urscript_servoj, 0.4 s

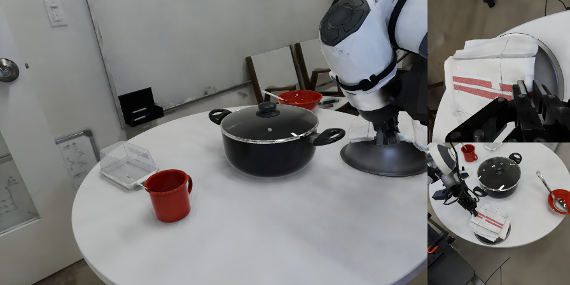R joints 17 27 -19 -144 -64 145 53, 367 -131 99, -12 -63 -76, -17 77 -61, 9. Camera 233 527 398, 65 -63 -42, -73 -68 -12
servoj([0.2894, 0.4684, -0.3345, -2.5218, -1.1213, 2.5264, 0.9258])
rq_move(227)

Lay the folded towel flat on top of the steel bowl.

servoj([0.2726, 0.5192, -0.3307, -2.4937, -1.1195, 2.5721, 0.9355])
rq_move(255)
